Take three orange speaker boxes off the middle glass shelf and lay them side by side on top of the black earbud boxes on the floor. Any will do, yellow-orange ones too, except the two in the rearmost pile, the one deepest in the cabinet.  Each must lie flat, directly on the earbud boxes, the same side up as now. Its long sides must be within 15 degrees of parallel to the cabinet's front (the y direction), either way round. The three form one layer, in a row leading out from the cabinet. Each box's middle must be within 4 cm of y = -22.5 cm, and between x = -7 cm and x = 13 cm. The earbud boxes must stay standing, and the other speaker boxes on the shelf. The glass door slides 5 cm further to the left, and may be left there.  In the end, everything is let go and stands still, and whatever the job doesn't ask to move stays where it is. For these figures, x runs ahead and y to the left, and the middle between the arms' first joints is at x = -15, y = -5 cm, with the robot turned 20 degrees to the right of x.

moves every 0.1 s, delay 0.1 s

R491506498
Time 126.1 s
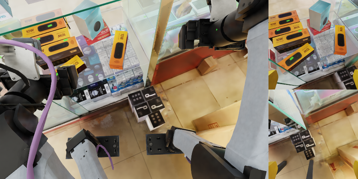C569 R549587316499589545600501501093 L447585295495553584600502504093

R482512495
R471518492500501501500
R467516489502504501500
R468513490504506501500
R470515492505507501500
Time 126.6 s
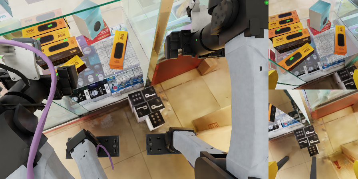C569 R537596313496591541600502506093 L447585295495553584600502504093

R470517494504508501500
R469518495504509502500
R478511498505509502500
R479511500505509502500
R477513500505509502500
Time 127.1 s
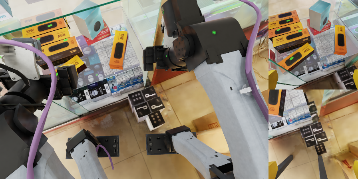C569 R525605310496591540600502504093 L447585295495553584600502504093

R469517499504508502500
R477513500504508502500
R478514504503509502500
R476519508502509502500
R469526508501507502500
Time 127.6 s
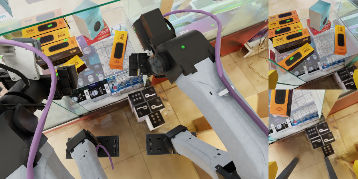C569 R513612308496591542600504500093 L447585295495553584600502504093

R475522507501506502500
R477520512501507502500
R477521517501507503500
R472527520500506503500
R479522515500505502500
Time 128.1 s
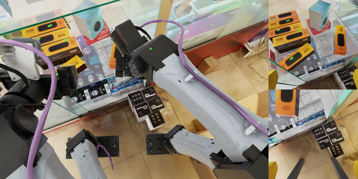C569 R503621311496592539600506497093 L447585295495553584600502504093

R480520519500504503500
R481520524500504503500
R478525529498503504500
R481519524499503504500
R481513529499503506500
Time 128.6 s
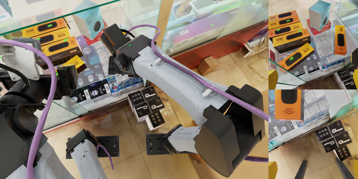C569 R496633318497594535600505494093 L447585295495553584600502504093

R481509536500503507500
R480514542498503507500
R484513533498501506500
R486513532497500505500
R486511535497499505500
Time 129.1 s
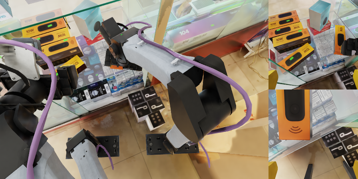C569 R491641330495595532599509490093 L447585295495553584600502504093

R486513542496500505500
R490512532497499504500
R492512530495499504500
R492510530495498504500
R492510533494498504500
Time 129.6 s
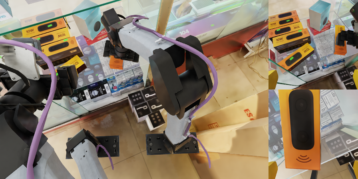C569 R486646346490595529598514488093 L447585295495553584600502504093

R496513524492498502500
R499511510492498500500
R500509504492498500500
R501508503492498500500
R501508506493499500500
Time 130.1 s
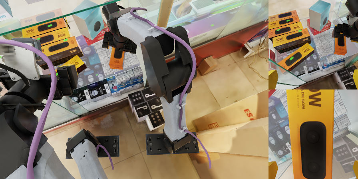C569 R484648355488596526598516488093 L447585295495553584600502504093

R502508506493499500500
R502509503493499499500
R502507500493499499500
R502508500493499499500
R503508500493499500500
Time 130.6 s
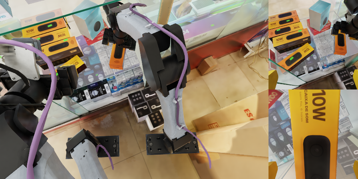C569 R484649359487596525598516488093 L447585295495553584600502504093

R503508501493499500500
R504507498493499499500
R503506496494499499500
R503506494494499499500
R502506494495499499500
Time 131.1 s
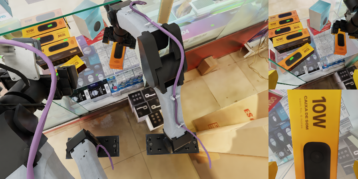C569 R484650361487596523598516488093 L447585295495553584600502504093

R502506494495499500500
R502506494495499500500
R502505495496500500500
R502503497497500499500
R501501498
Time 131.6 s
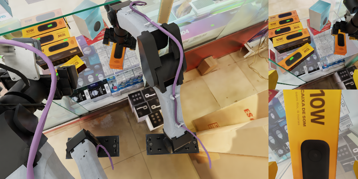C569 R484651360487597520598515488093 L447585295495553584600502504093

hold
hold
hold
hold
R497502497500499500492
R495504494500498499492
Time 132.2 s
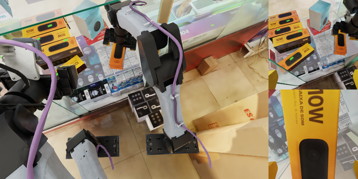C569 R484652359488597519598515488092 L447585295495553584600502504093

R495510494500498497495
R496515495499499495500
R496521494499499494500
R497525495499499493500
R498519497500500494500
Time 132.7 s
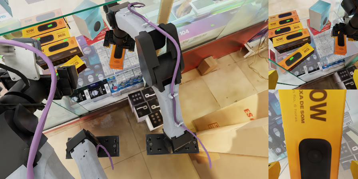C569 R484655358489598517598513488086 L447585295495553584600502504093

R500513499501500495500
R500508500502501497460
R500505500502501497460
R500505500502501497460
R500505499502501497460
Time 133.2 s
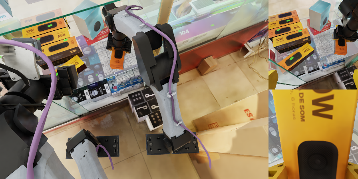C569 R483657358491598515599511489058 L447585295495553584600502504093

R500505499502501497460
R500505499502501497460
R502497499
R505489499
R506482499
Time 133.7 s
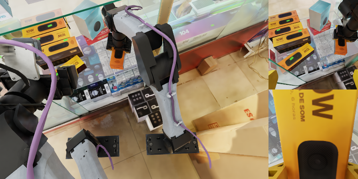C569 R483657358492598516599510489058 L447585295495553584600502504093

R508474499
R507474500
R507474500
R504475501
R503475502
R503475502
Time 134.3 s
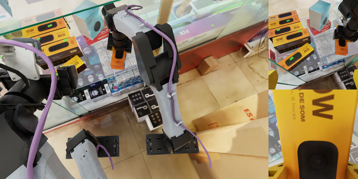C569 R484657357494599515599508489058 L447585295495553584600502504093

R503475502
R502476503503500501490
R500478505504500502490
R498480506505500503490
R497487506504500503490
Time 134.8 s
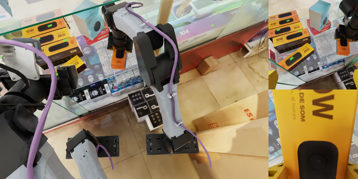C569 R485653356495599514599506489058 L447585295495553584600502504093

R498495505
R498502503
R499505502
R500505501
R500505501
R500505501
R499505500
R499505500
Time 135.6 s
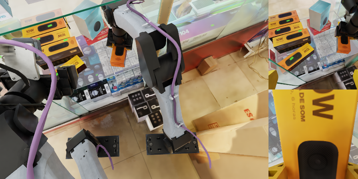C569 R485650357494598517599508488058 L447585295495553584600502504093

R499505500
R499505500
R499504500
R497499495503502501490
R495493490506505503490
R493489476508510505490
R490477466510515508490
R486470473513514508490
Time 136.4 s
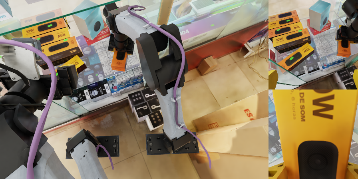C569 R486653351494598517598509484058 L447585295495553584600502504093

R487473474512515507490
R493484473510516505490
R500494463506518503490
R501496470504516502490
R502496471504516501490
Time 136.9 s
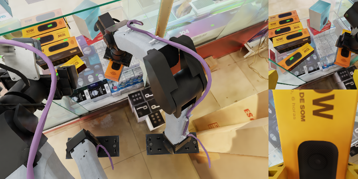C569 R484649336491597524594516470058 L447585295495553584600502504093

R503497471505517501490
R507501462504519500490
R506499469504516499490
R509501470505517499490
R512504470505519499490
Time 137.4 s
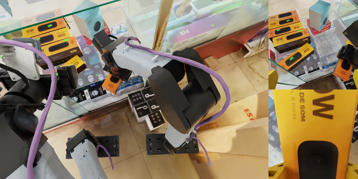C569 R484650323495597524588516456058 L447585295495553584600502504093

R517508464504521499490
R519513465504522499490
R522517470505523499490
R523518475506523499490
R525523482506522500490
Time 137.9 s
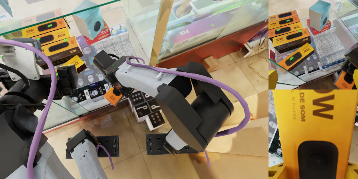C569 R490657309501597524577515438058 L447585295495553584600502504093

R525527489506522500490
R526531493506521501490
R520523497506516500490
R522527502504516499490
R524532507503516499490
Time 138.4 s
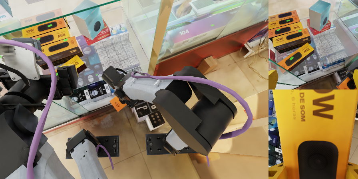C569 R497667303504597525562518424058 L447585295495553584600502504093

R530542507501517498490
R528536502500514496490
R524535504500512497490
R521535509501512498490
R524542511500513498490
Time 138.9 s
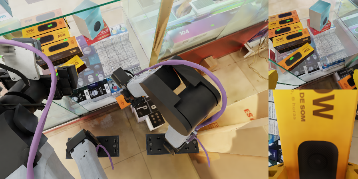C569 R504680308507597525547519414058 L447585295495553584600502504093

R522535505499511498490
R519535504498509498490
R515536506499508499490
R515544509498509499490
R512534507499507499490
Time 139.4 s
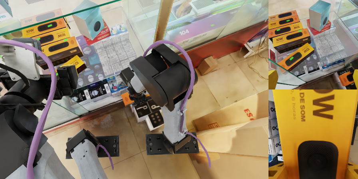C569 R509693312510597522537517409058 L447585295495553584600502504093

R508534508500506500490
R506536508500505500490
R506542508499505499490
R507531501498504498490
R507526498498502498490
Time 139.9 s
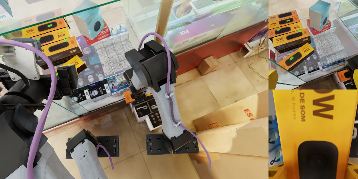C569 R511707318510597521531517407058 L447585295495553584600502504093

R506524497
R507527496498502498490
R508526493497502497490
R508519491497502497490
R507516492497501497490
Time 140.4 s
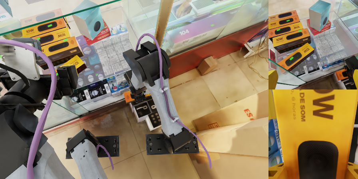C569 R511715320510597521530517406058 L447585295495553584600502504093

R507515493498501497490
R507515493498501498490
R506515494498501498490
R506512494498501498490
R506512495498501497490
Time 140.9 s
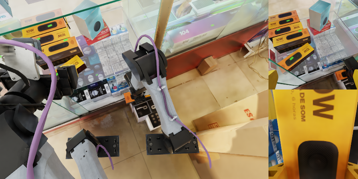C569 R511719320510597520530516406058 L447585295495553584600502504093

R506512496499501497490
R506510496
R506507495
R506505495
R506505495
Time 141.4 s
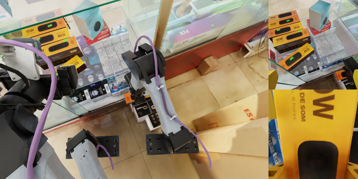C569 R511721320510598520530516406058 L447585295495553584600502504093

R506505495
R506505495
R506504495
R506503494
R506502494499501497490
R506502494
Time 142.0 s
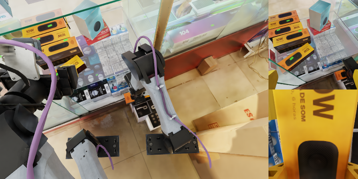C569 R511722321510597520530517406058 L447585295495553584600502504093

R505501494
R503501495
R502500496
R502500496
R502500496
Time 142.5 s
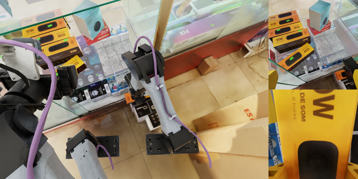C569 R512722320512597521529517406058 L447585295495553584600502504093

R502501496
R501500498
hold
hold
hold
R500500499499500500524
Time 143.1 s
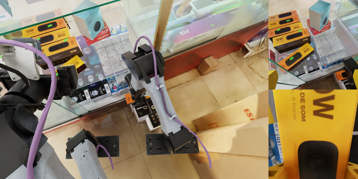C569 R512722320512597520529516406058 L447585295495553584600502504093

R500500499499500500524
R500500499499500500521
hold
hold
hold
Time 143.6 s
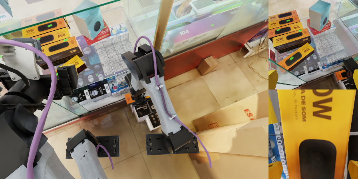C569 R512722320512597520529516406080 L447585295495553584600502504093

R500491497 L495500497500497500500
R500481495 L490500495500494500500
R498470489500498502500 L485500492500490500500
R494459489503498503500 L484500490500490500500
R488458484505496505500 L487500490500491500500
R481462478506494507500 L489500490500492500500
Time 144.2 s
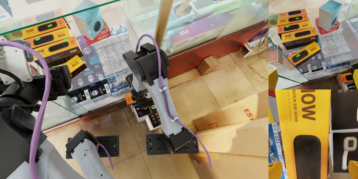C569 R514713313512597519530515406080 L440585292483554583598503519093

R478465476507493508500 L494499492500494500500
R474468478509492510500 L494499492501495500500
R469469482510492512500 L494499492501495500500
R465470482511492514500 L494499491501494500500
R469476490509495513500 L500499495
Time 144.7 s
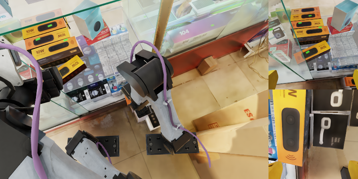C569 R510704300507597524540519410080 L435585289474554580596503529093

R467474492508495514500 L500499495501498499500
R463472492508494514500 L498499494501497499500
R459468485508492515500 L495499493501495499500
R465474488506493513500 L498498496
R467472494504495511505 L499498496501498499500
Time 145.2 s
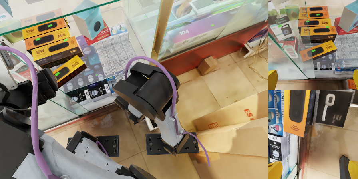C569 R500695292494595531548530417080 L432585287467554578593503537093

R465470498502495510505 L497498495501497499500
R460464498502493510500 L495498495501495499500
R466471498501494509500 L497498497501497499500
R468472501499495507500 L497498497501497499500
R470473504497495505500 L493498495501495500500
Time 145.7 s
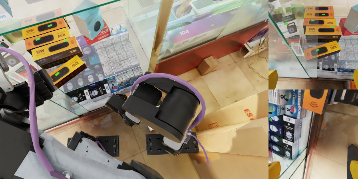C569 R489685291483592535550539422084 L429585285463554575591503542093

R463466508497494505500 L491498494501493500500
R466470507498494506500 L493498496501495500500
R469471507497494505500 L494498497501495500500
R471472508496493503500 L493498496501495500500
R465467513496492503500 L492498496501495500500
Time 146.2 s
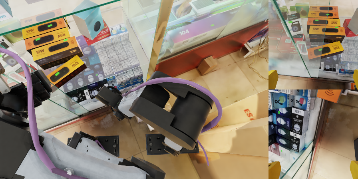C569 R478676296480593532551538423084 L427585284459554573588503547093

R469470512497493504500 L492498496501495501500
R471473513496493504500 L494498498501497501500
R474476513495494502500 L496498499
R468473517495494502500 L496498499
R473480513496494502500 L496498500
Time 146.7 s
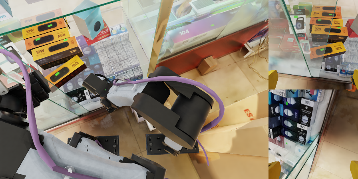C569 R466664303475592529553539425085 L427585283457554572587503549093

R474484512495494501500 L496498500
R476486512493493500500 L496498500
R468482517493493501500 L497499500
R473483514495494502500 L498500499
R472484512495494502500
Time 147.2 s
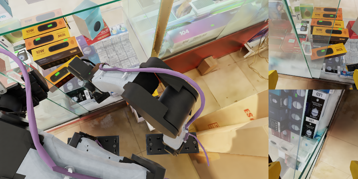C569 R456658310473593525556537425085 L426584283456553572586503550093

R471488512494493501500
R464487517494493502500
R471488513495494502500
R472489512494494502500
R471491512493494501500
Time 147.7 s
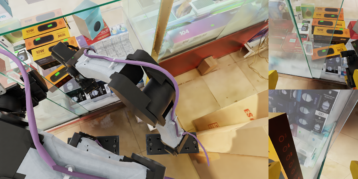C569 R444652317471593522558535427085 L425585283455553572586503551093

R468492515494494502500
R471495514494494502500
R477497509494494501500
R481498508494494501500
R484499505495495501500
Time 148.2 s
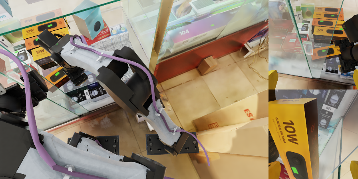C569 R432649324470594517561533428085 L425585283455553572586503551093

R489500502495496501500
R490500502496496501500
R490500503496496502500
R489500504497496502500
R489500504497497502500
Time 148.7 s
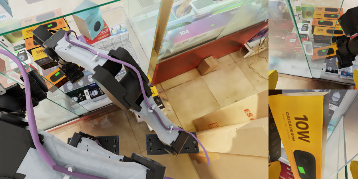C569 R429649326471595514562530428085 L425585283455553572586503551093

R489500504497497502500
R489500504497497503500
R492500502497497503500
R494501500497497502500
R495501500497497502500
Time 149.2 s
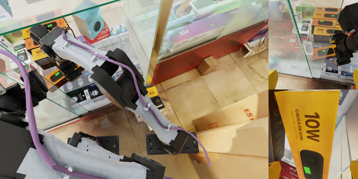C569 R426649327471595513563529428085 L425585283455553572586503551093

R495500501498497503500
R495500501498497503500
R495501501498497503500
R495501501499498503500
R496500500
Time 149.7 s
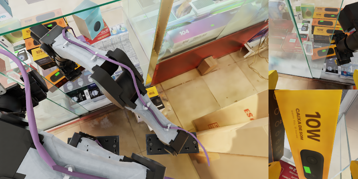C569 R426649327470595511564528428085 L425585283455553572586503551093

R497499500
R498500500
hold
hold
hold
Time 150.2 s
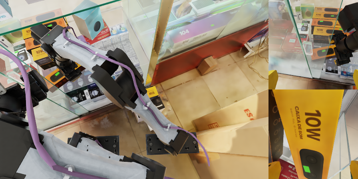C569 R426649327469595509564528429085 L425585283456553572586503551093

R496503502500500500500
R493506503499500499500
R492510503
R495512501
R499514498498500497500
R498515499498500498500
R498516500
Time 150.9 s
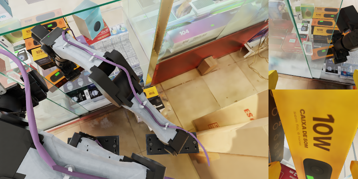C569 R423654329469595509564528429085 L425585283456553572586503551093

R498516499498500498500
R498510499
R499506499
R499500499499500500460
R499498499500500500460
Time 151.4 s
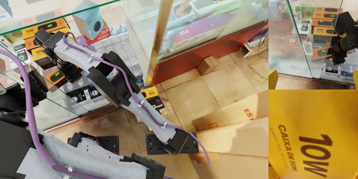C569 R423659329471595507565525428066 L425585283456553572586503551093

R499498499500500500460
R499498500500500500460
R499498499500500500460
R499498500500500500460
R500489499501500501490
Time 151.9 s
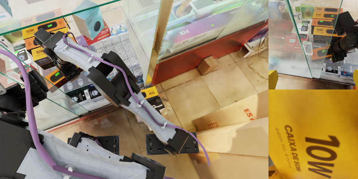C569 R423659329471595507565525428062 L425585283456553572586503551093

R500480498503500503490
R501472498504500504490
R502464497506500505490
R501464499505500505490
R499465501506500505490
